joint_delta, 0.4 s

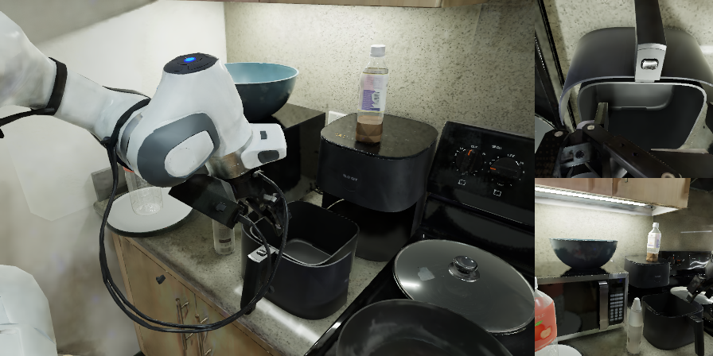R joints -19 -34 27 -160 23 150 -7, 438 30 219, 39 -3 -92, 6 100 0, 88. Camera -13 -332 618, 70 54 -46, 61 -79 0

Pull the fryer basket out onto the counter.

done
